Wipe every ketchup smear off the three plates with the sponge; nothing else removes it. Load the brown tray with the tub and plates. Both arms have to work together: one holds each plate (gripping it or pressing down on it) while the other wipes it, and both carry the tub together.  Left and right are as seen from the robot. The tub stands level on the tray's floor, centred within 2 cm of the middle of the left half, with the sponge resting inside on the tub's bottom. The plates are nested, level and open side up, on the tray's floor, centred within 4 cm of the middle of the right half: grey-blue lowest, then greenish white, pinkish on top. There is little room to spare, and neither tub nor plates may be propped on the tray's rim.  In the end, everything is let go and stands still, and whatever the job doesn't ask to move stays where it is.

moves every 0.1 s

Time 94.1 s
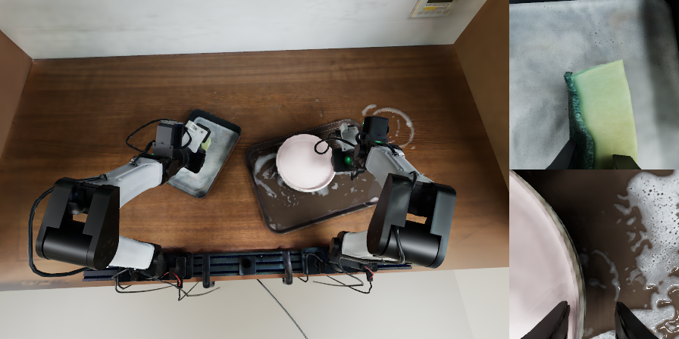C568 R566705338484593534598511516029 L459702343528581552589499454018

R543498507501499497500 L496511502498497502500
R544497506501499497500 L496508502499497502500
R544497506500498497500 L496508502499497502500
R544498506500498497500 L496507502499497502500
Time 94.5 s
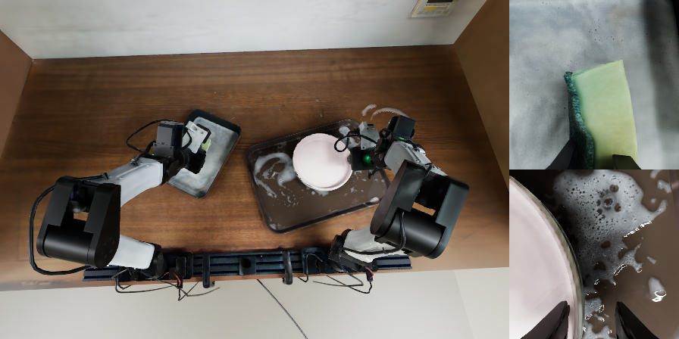C568 R579704340484592535598512514029 L459702343528581551589499454018

R544498506500498497500 L496507503499497502532
R543498505500499497500 L496506502499497501532
R538498504500499497500 L497493502499497501516
R534498504500500497500 L498481501
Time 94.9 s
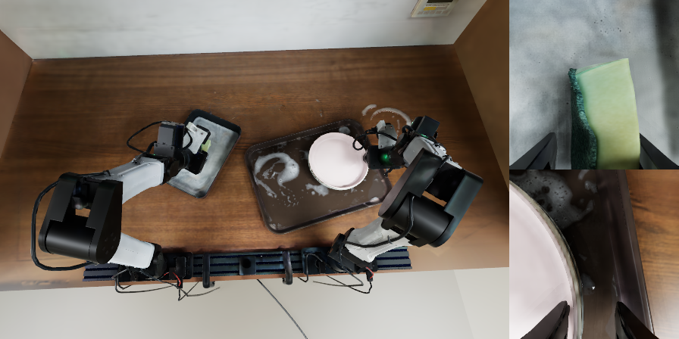C568 R591704341485592535599512512029 L458705341525584548590499455049

R526497503500500497500 L500467503
R522496503499500497500 L502449514507499499500
R514496502 L504441518509500498500
R510496503 L504443515508500498500
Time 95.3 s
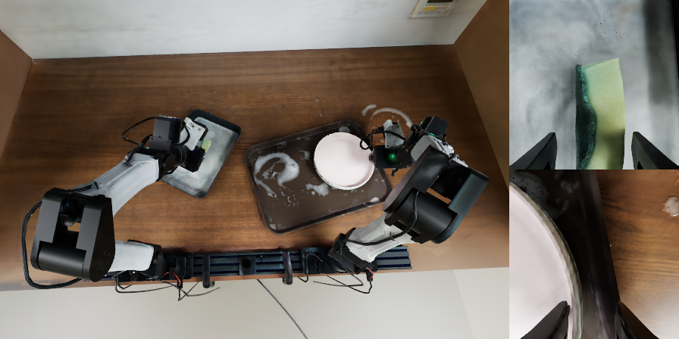C568 R594704341485592535599511512029 L457696341524585547590498456049

R509487502 L503457512507500498500
R509478502 L503470511507500498500
R510467505501500496500 L503480509505500499500
R512459508503500495500 L503483507504500499500
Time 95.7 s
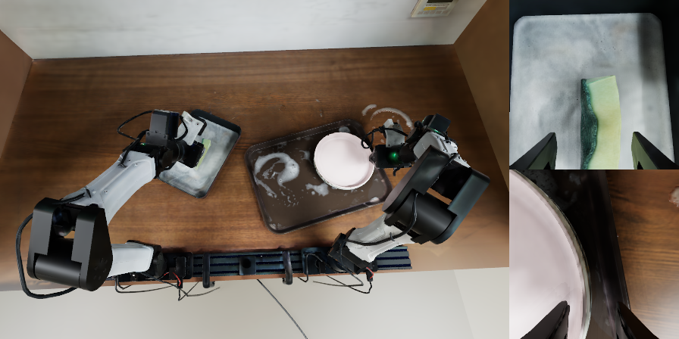C568 R593701339483593531598514512029 L457691342524584549590499457049

R512457509504500494500 L502483507504500499500
R512466509505500494500 L503482508504501499500
R510471506504500495500 L502484507504501499500
R509474504502500496500 L502489505503501499500
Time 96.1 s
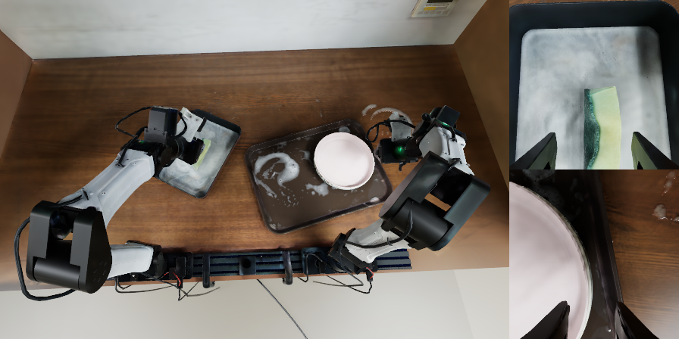C568 R594694340483593532598514512029 L458687343525582551590500457049

R509472505503500496500 L501496501
R511472507504500495500
R510474505504500495500
R509475505504500495500
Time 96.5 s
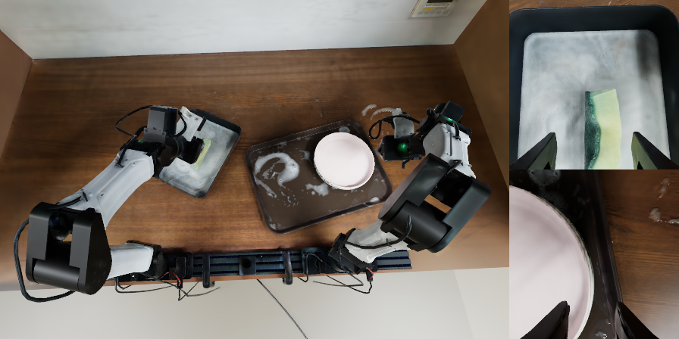C568 R594690340483593532598513512029 L458687344525582551590500457049

R509475504503500495500
R509474505503500495500
R509477505503500495500
R509481505503500495500
